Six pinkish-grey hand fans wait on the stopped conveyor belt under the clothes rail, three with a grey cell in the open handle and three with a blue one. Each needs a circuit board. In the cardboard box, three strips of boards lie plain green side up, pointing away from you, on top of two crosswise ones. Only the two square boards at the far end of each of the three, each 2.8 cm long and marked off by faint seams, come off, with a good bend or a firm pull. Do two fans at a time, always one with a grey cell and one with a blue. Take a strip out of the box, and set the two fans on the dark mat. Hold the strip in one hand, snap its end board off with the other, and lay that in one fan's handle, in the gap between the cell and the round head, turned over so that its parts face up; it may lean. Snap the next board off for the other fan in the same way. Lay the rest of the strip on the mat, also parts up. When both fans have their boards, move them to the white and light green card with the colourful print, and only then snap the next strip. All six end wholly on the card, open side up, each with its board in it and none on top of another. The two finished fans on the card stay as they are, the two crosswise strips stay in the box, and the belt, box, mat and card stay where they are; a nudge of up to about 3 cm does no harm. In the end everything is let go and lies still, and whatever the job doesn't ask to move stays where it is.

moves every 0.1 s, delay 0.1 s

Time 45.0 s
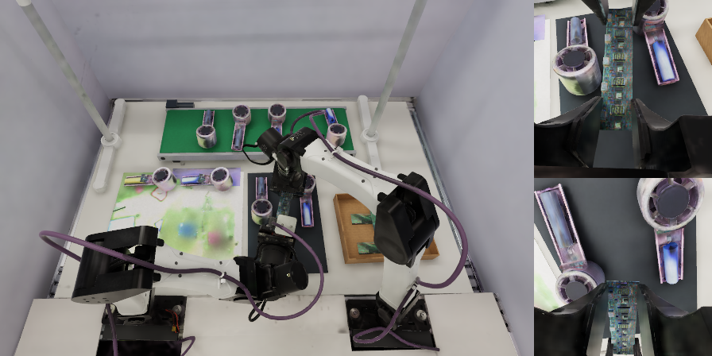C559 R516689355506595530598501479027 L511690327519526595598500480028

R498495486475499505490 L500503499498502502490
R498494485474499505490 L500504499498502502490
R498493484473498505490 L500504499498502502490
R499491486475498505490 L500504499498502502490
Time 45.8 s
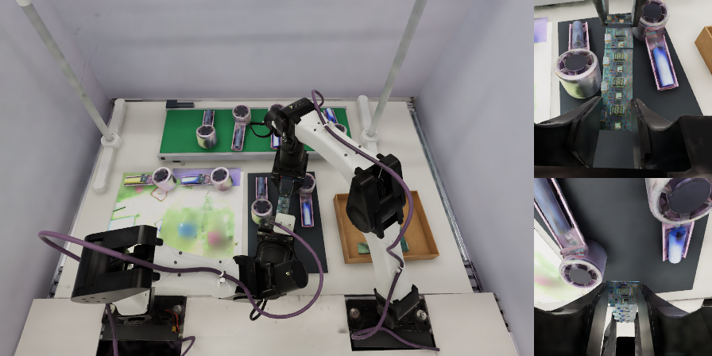C559 R516689356498600494598501479027 L511690327519527594598499480028

R501491498494499501490
R494503490499496498490 L501491504504496496490
R487511483504494497490 L501488505505495494490
R474513478511491496490 L501488505505495494490
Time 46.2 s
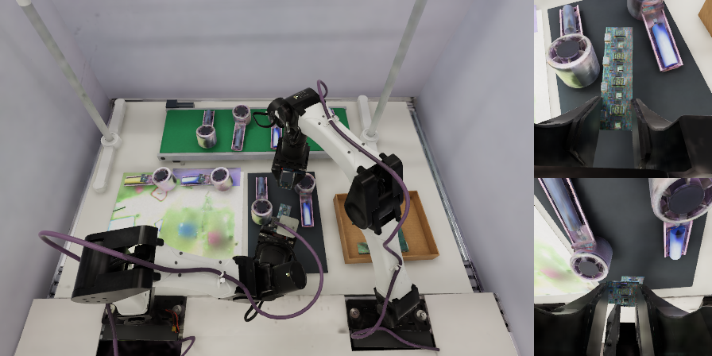C559 R515685358495600494598503480027 L511694326522533592597505475028

R462508478519489497490 L501488505505495494490
R467496488519492500490 L501489504504496495490
R469494505523494501490 L501491503503497496490
R476498518523497500490 L502494502502498497490
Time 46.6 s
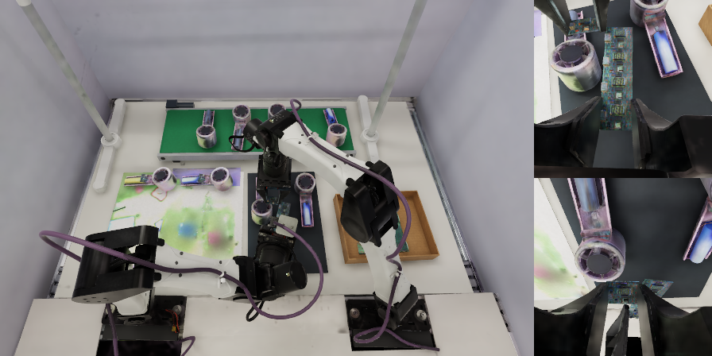C559 R505689350498600504600502495027 L511692327521530593597503477028

R485503522520499498490 L502496500
R488508521518499497490 L502497500
R491511518515498497490 L502499499
R494514518513498497490 L502499500
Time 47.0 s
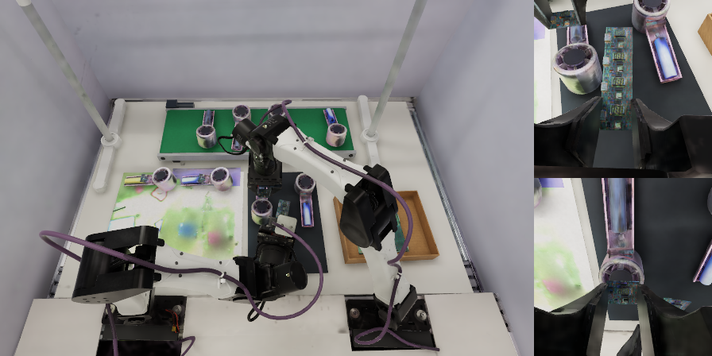C559 R499689357497597523600504499027 L511691327520528594598501479028

R497515517511497497490 L502499500
R497513514510497497490
R498512511509497497490
R498511509508497497490
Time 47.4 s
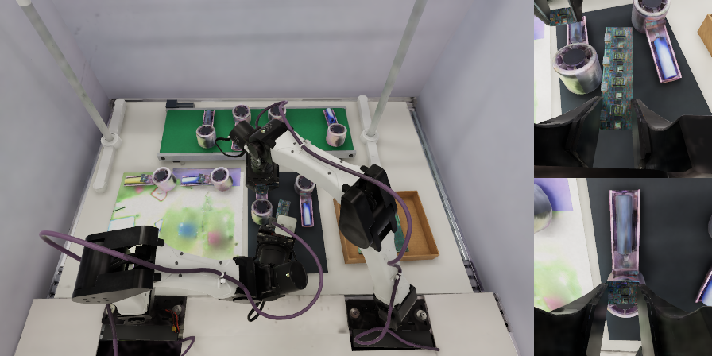C559 R498691361497595530600503501027 L511691327520528594598501479028

R498511508507497497490
R497510508507497497490
R498510507507497497490
R499510504505498497490
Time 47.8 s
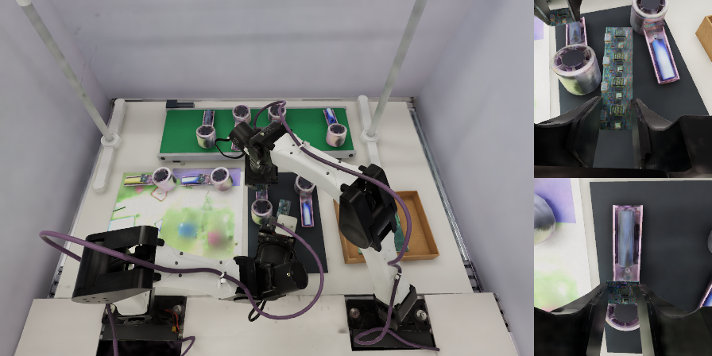C559 R497693364496593536600503503027 L511691327520527594598501479028

R500509501504499497490
R500507500503499497490
R501506499502499497490
R501506498502499497490
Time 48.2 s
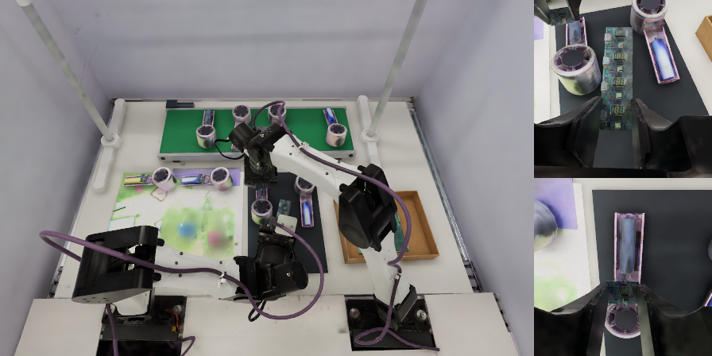C559 R497694365496593537600503504027 L511691327520527594598501479028

R501507498502500497490
R501506498
R501503499
hold
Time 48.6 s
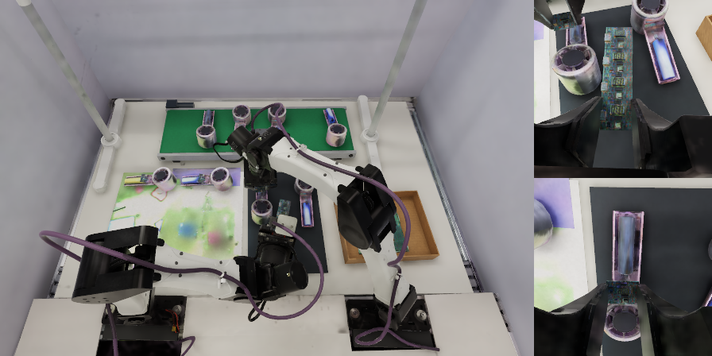C559 R497695364498592538600500505027 L511691327520527594598501479028

hold
hold
hold
hold
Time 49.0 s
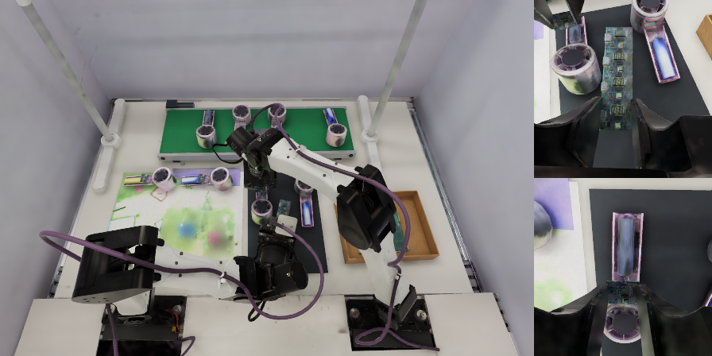C559 R497695364498592539600500505027 L511691327520528594598501479028

R500503500
R501506500
R501509500
R501510500499502501490
R500509501
R499507502
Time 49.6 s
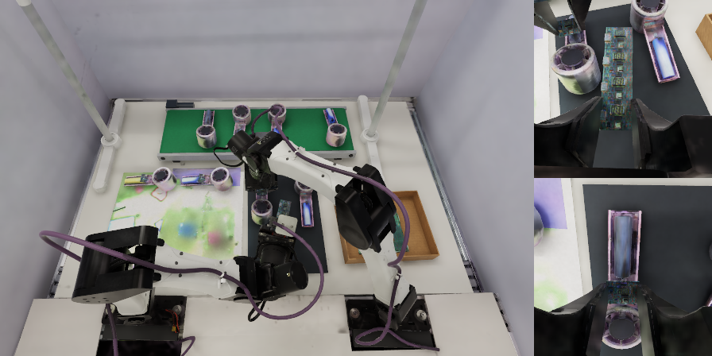C559 R498698364499592538600499505027 L511691327520528594598501479028

R498508501
R498508501
R498507501
R499506501
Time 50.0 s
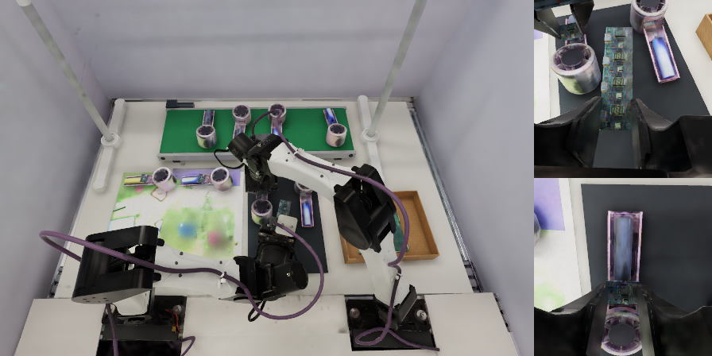C559 R498700364499592538600499505027 L511691327520528594598501479028

R499504500
R499504500
R499502500
hold
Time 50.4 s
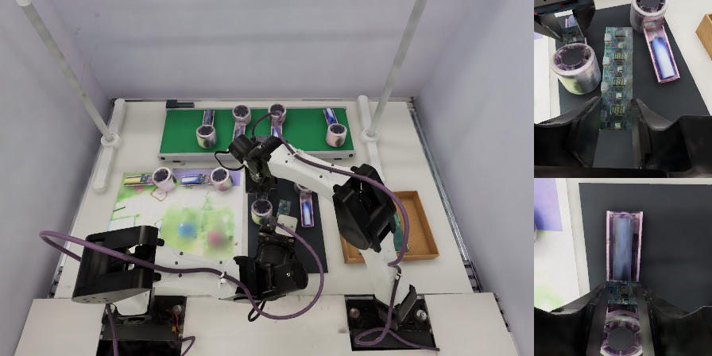C559 R498702363499592538600499505027 L511691327520528594598501479028

hold
R499502500
R499502500
R499503500
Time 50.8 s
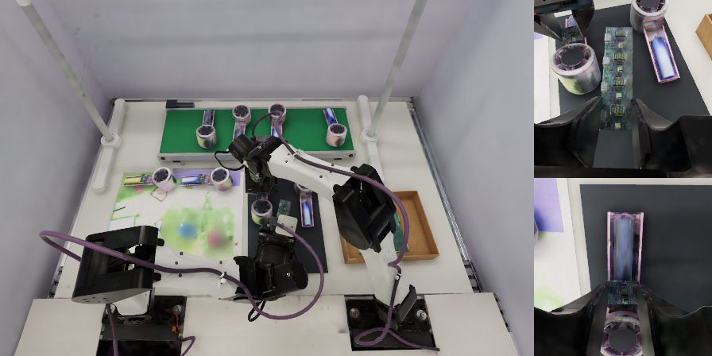C559 R498702364499592539600500504027 L511691327520528594598501479028

R499504500
R499504499
R500504499
R500503499
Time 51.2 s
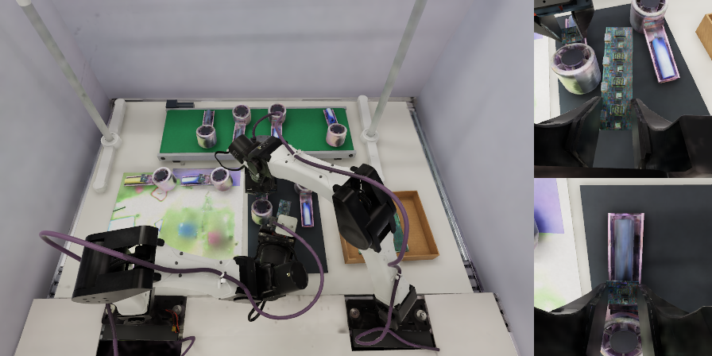C559 R498702364499592539600500503027 L511691327520528594598501479028

R499502499
R499502499
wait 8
R499501499500500500514
R500501499500500500505
hold
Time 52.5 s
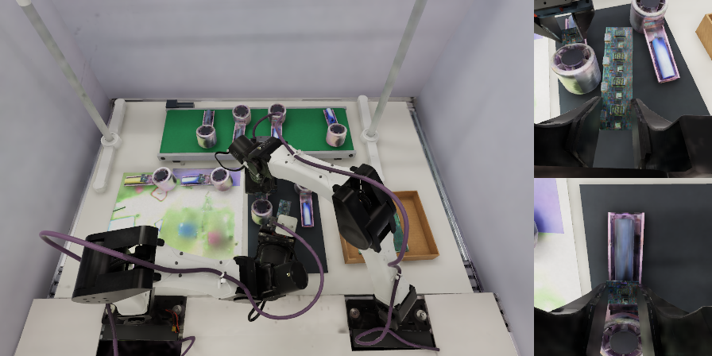C559 R498702364498592539600500503036 L511691327520528594598501479028

hold
hold
hold
hold
R500500500500500500522
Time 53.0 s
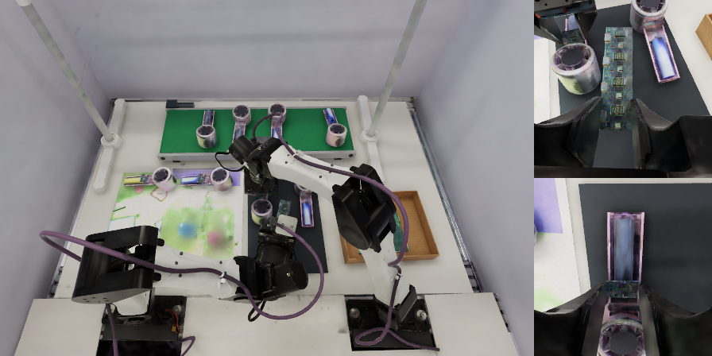C559 R498703363498592539600500503032 L511691327520528594598501479028

R500500500500500500522
R500499501500500500517
hold
hold
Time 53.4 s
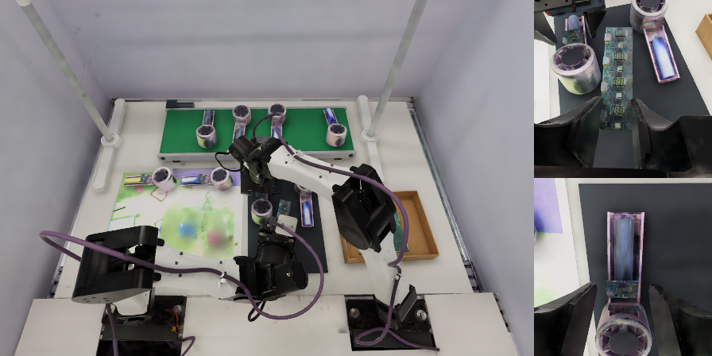C559 R498703363498592539600500503053 L511691327520528594598501479028

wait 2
R499496501
R499493501
R500483502
R500473504500501500500
R507457497501506500516
R516448490502511501516
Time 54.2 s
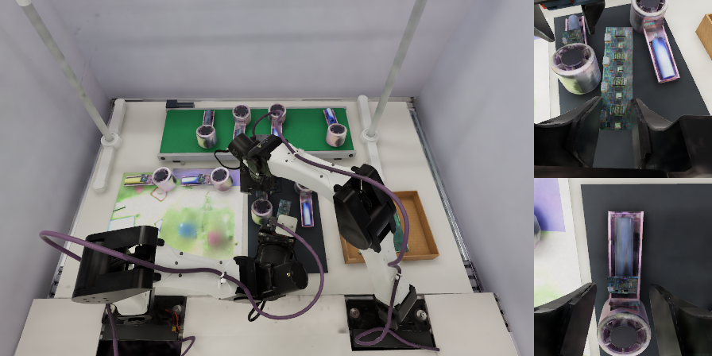C559 R497699364498592539600500503056 L511691327520528594598501479028

R530455478501514500512
R538454472503515500500
R541455471505515501500
R533466479505512500500
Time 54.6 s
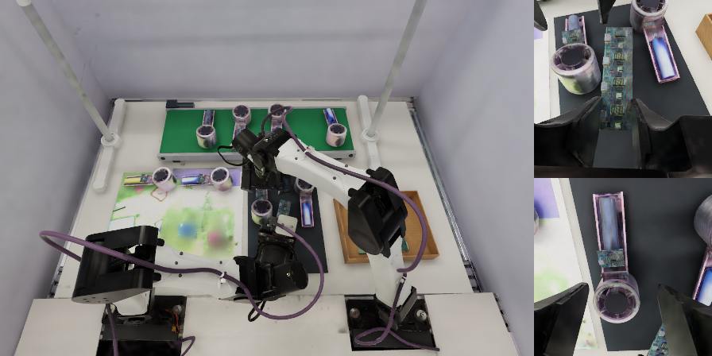C559 R503690358502593537600501493069 L511691327520528594598501479028

R530480482505511499500
R527492484504509498500
R528498483503508497500
R521492488505506499500
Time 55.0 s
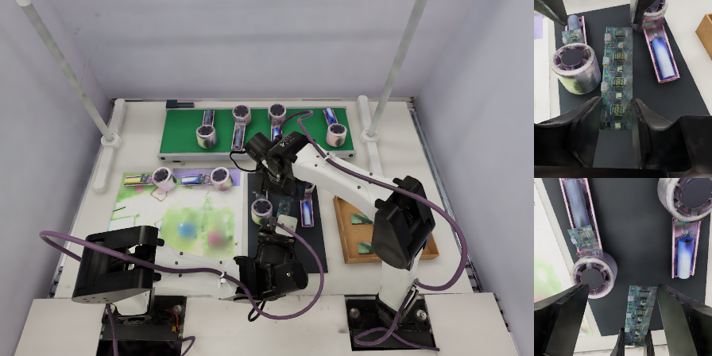C559 R511687351506593537599500484069 L511691327520528594598501479028

R512491495506504501500
R507494500507503501500
R504498501506502501500
R503500502506502500500
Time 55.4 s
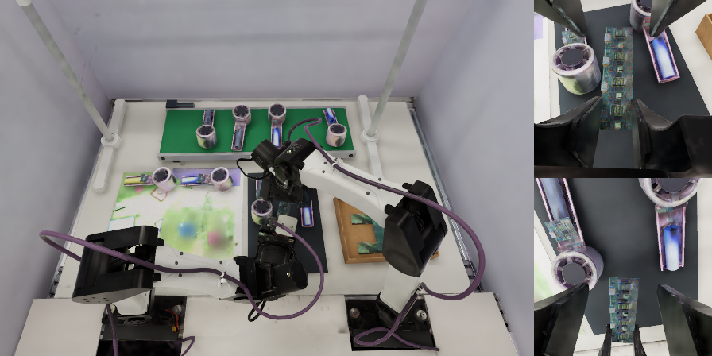C559 R515689348508593537598500480069 L511691327520528594598501479028

R502498502506501501500
R501496503506501501500
R501497502506501501500
R502495502506501501500
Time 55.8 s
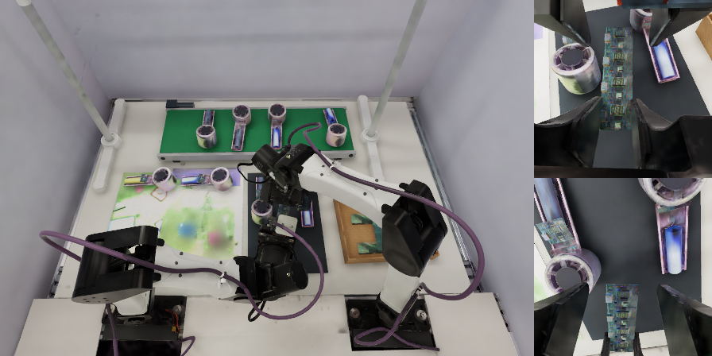C559 R515691348508593537598500480069 L511691327520528594598501479028

R502493502505501500500
R502490503505501500500
R502488504506501500500
R502488504506501500500
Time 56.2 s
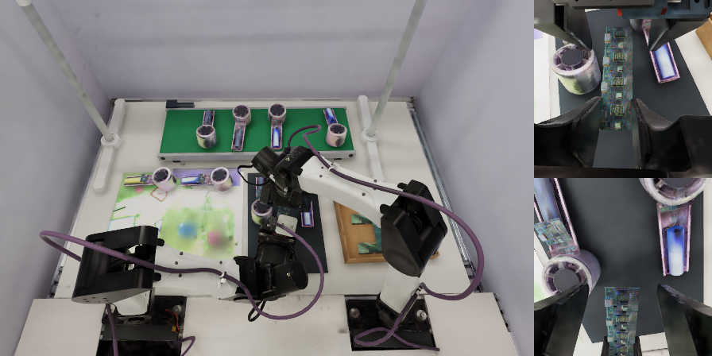C559 R515693348508593537598500480069 L511691327520528594598501479028

R502488504506501500500
R502489503505500501500
R502491502503500501500
R502496501
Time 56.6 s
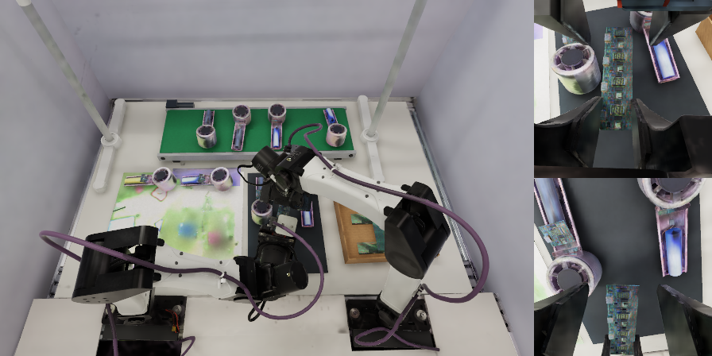C559 R515690348507591541598502479069 L511691327520528594598501479028

R502501500
R501504499
R501504499
R501504499
R501504499
R501504499
R501504499
R500503500
R500503500
R499502500
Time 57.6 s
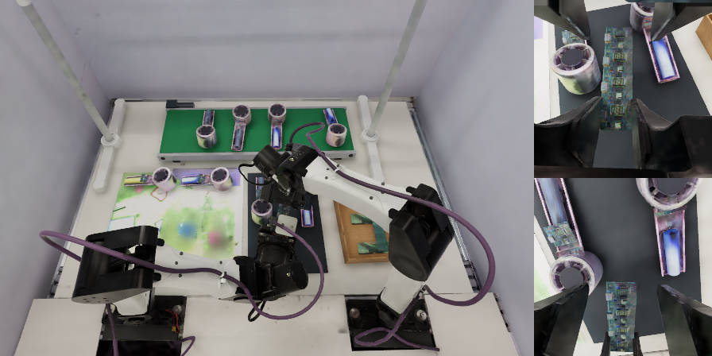C559 R516689348507591542598502479069 L511691327520528594598501479028

R499502500
R499503499500500499485
R499503499500500499485
R498502499500500500488
R498502499
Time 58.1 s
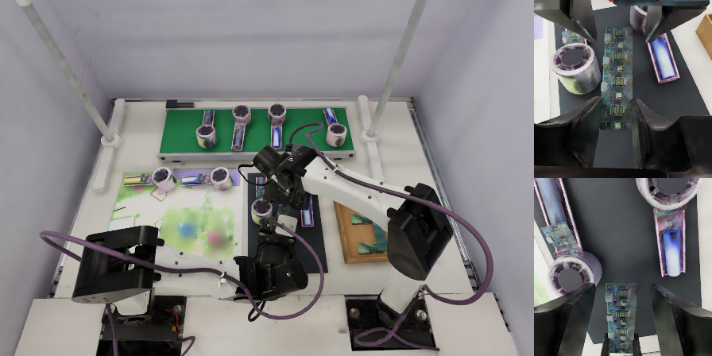C559 R516690348507591541598501479055 L511691327520528594598501479028

R498501499
R498501499
R498501499
R499501499
R499501499
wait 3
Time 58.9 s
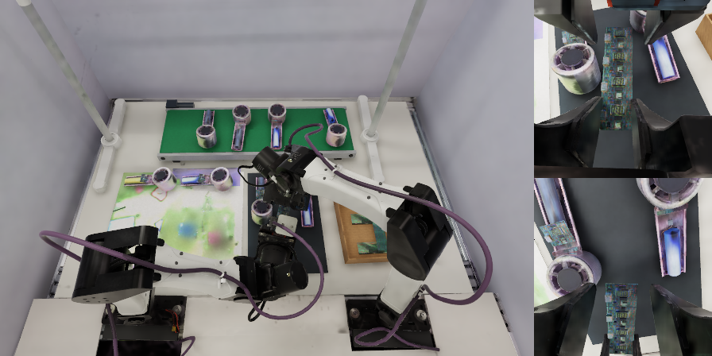C559 R515690348507591541598501480055 L511691327520528594598501479028

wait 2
R500499500500501500460
R500499500500500500460
R500499500500500500460
R500499500500500500474
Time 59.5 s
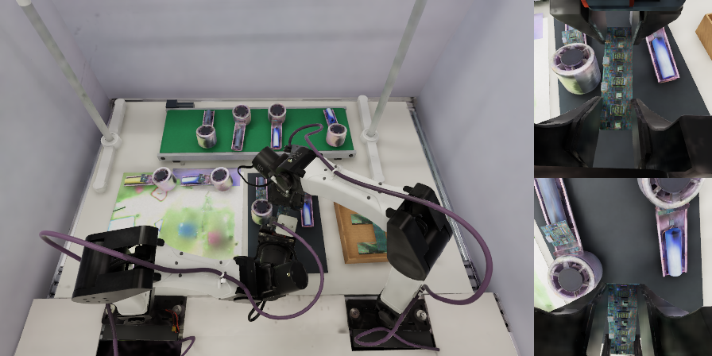C559 R515690348507591541598502479027 L511691327520528594598501479028

R500499500500500500474
R500499500500500500474
R500500500497500500490
R500500500494500501490
R500500500486500503490
R499500499479499504490
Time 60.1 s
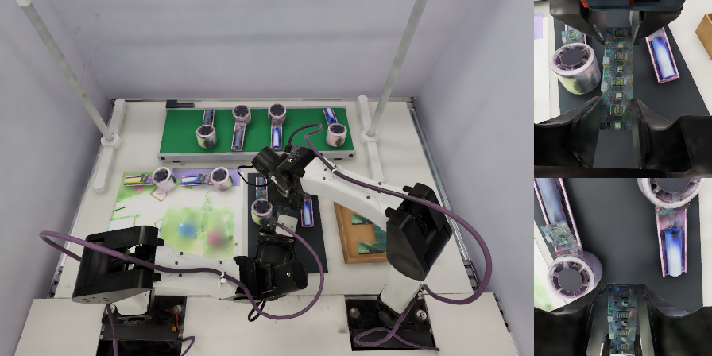C559 R515691348508592539598501479027 L511691327520528594598501479028

R498501498473499506490
R498500497472497506490
R500499500476497506490
R501498503481496505490
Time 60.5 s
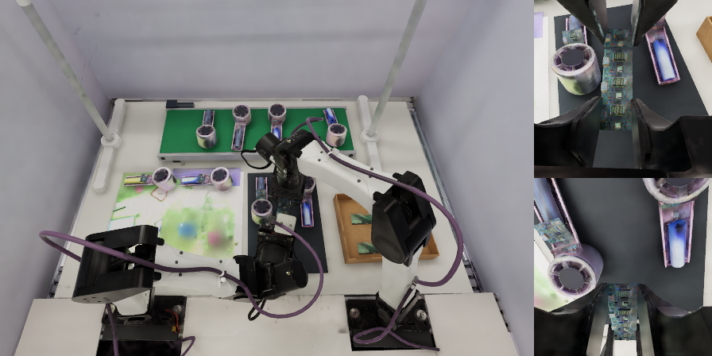C559 R515692349504599516597500476027 L511691327520528594598499480028

R510499510490492503490
R518501512496487502490
R517499507499488502490
R520501506501486501490
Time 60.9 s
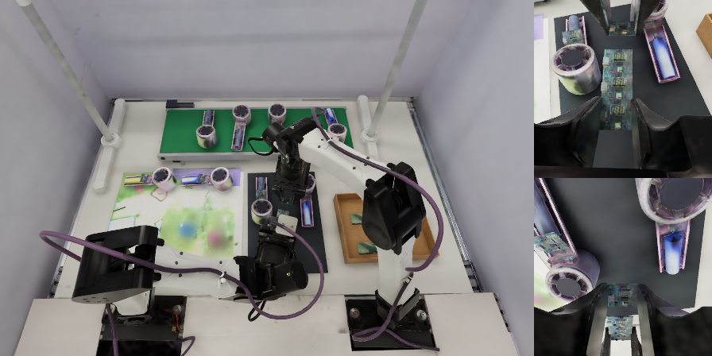C559 R518693353503599510598500480027 L511691327520528594598502479028

R519501504503486502490
R518499505506486502490
R517494508507487503490
R513490511509488504490
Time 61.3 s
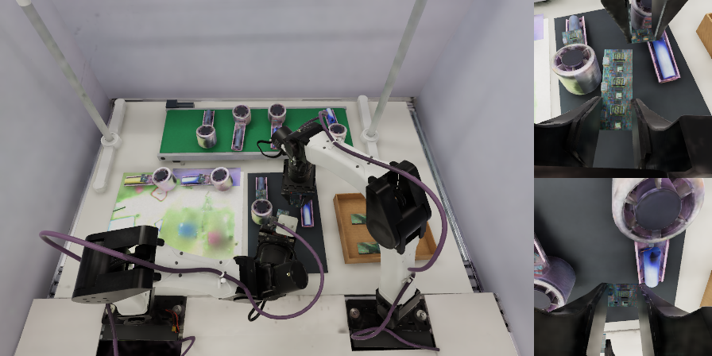C559 R525698353503599510600497491027 L511691327520528594598502479028

R510489511508490503490
R510491510507492502490
R509492509506493502490
R510493508506493502490
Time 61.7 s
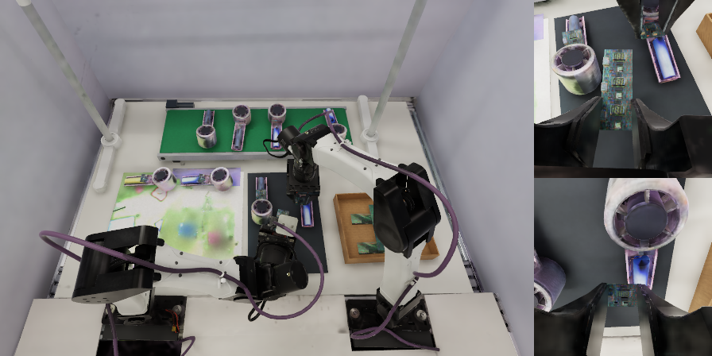C559 R526698354502599514600499497027 L511691327520528594598502479028

R511492507506493502490
R510491507506493502490
R507489507505495502490
R504489506504496502490
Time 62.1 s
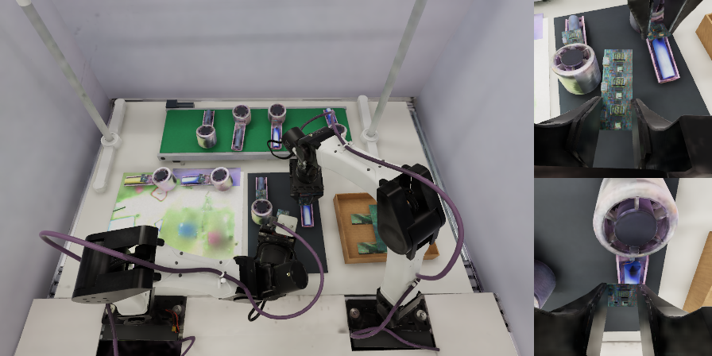C559 R529699355501599516600498501027 L511691327520528594598501479028

R503489505504497502490
R503490504503497502490
R503490504503498502490
R503490504503498502490
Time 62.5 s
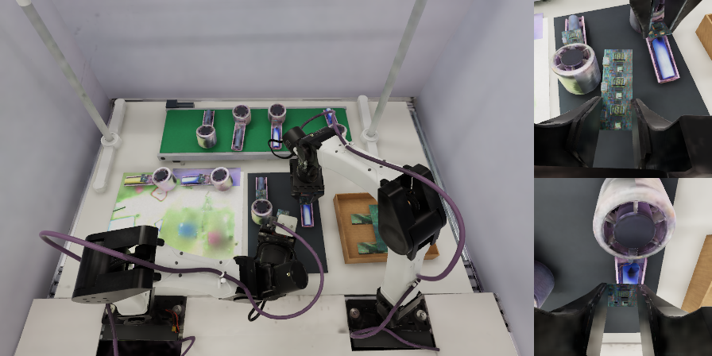C559 R529699355501599517600498502027 L511691327520528594598501479028

R502490503503498502490
R501493502502499502490
R500497500
hold
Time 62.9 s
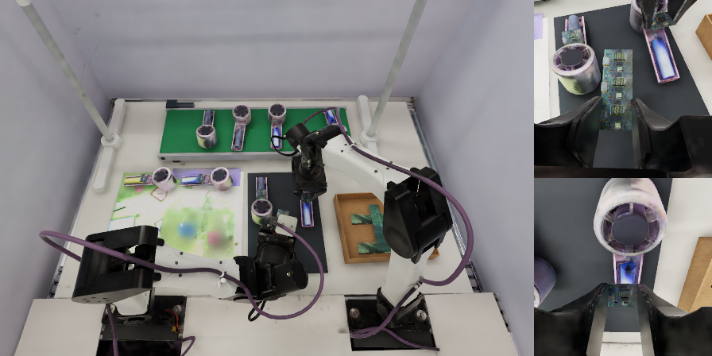C559 R530695357499598520600500504027 L511691327520528594598501479028

R499503499
R499503499
R499502499
R499502499
R499502499
R499502499
R499502499
R499502499
R500505500 L505503497498500500490
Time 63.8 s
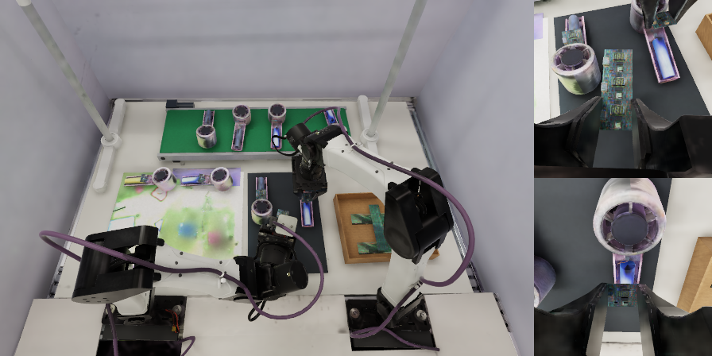C559 R530696356499598520600500504027 L511691327520528594598501479028

R501508502 L511506495496500501490
R502513504500502500490 L525510489493500501490
R502516506 L534516485490500502490
R501517506500502499490 L532519484489501503490
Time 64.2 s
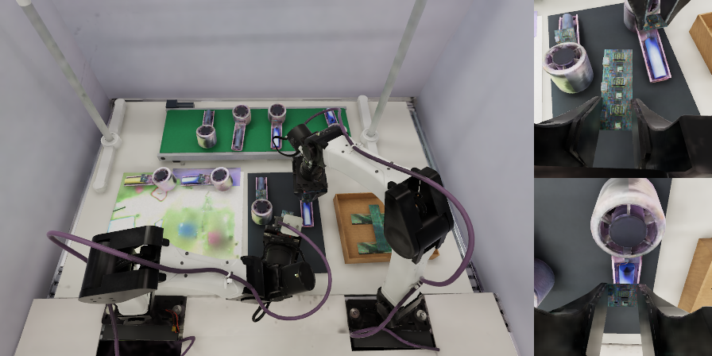C559 R531697357499598520600501503027 L516691326520530593598500479028

R500516506 L529525482489501504490
R500514506 L524528483490501504490
R501512505 L523528484491500504490
R501510505 L519526486492500504490
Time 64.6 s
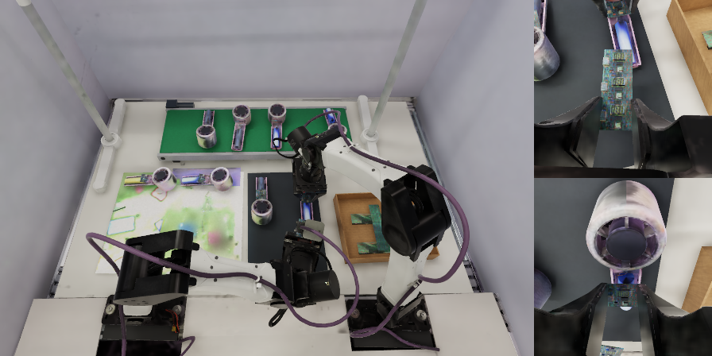C559 R531700358499598520600501503027 L527695321519537591598500479028

R501509503 L513523489493500503490
R501508502 L508521492494500502490
R501508501 L505520494496501502490
R502507501 L505519495496501501490
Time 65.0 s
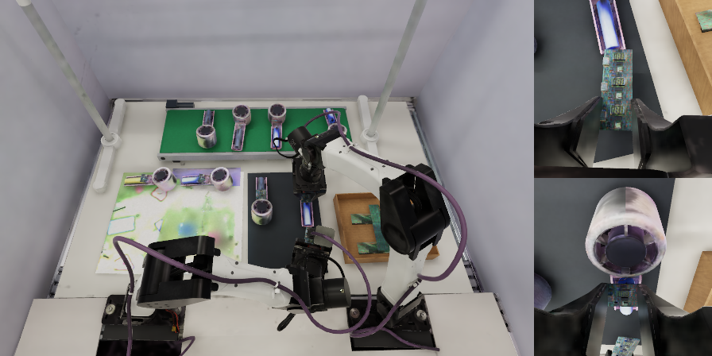C559 R530701359498598521600501502027 L531701319518541589598501480028

R502507501 L506517495497501501490
R502507501 L508514495497501500490
R502507501 L508512495497501499490
R501504501 L507512496497501499490
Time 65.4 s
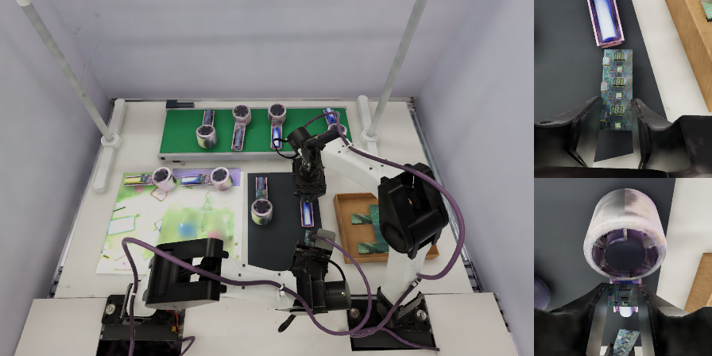C559 R531702359499598520600501502027 L532704318518542589598502480028

L506512496
L505511497
L505509497
L506506497498501498490
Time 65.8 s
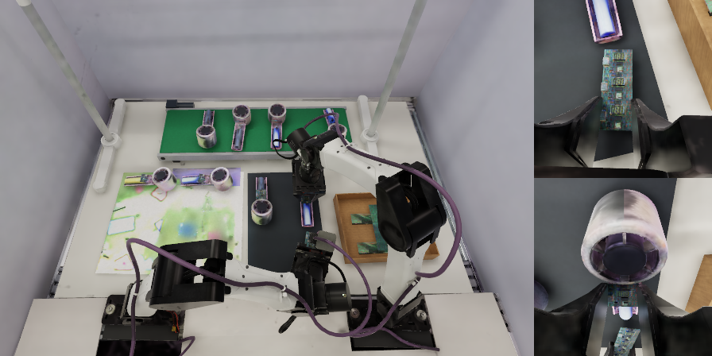C559 R531703359499598519600500502027 L532705318517542589598503480028

L505506497498501498490
L505506497
L504506498
L502504499
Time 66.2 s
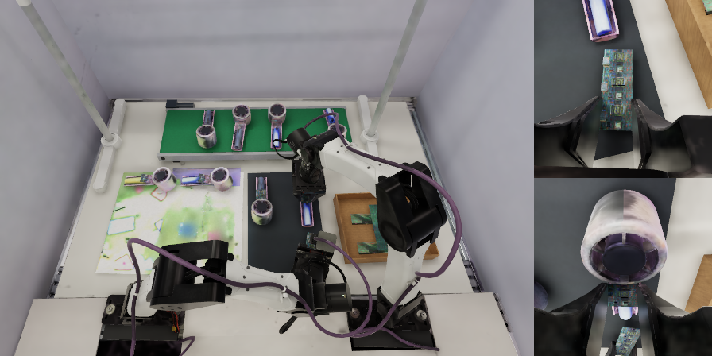C559 R531703359500598519600500502027 L533706317518542589598502479028

L501502499
hold
hold
hold
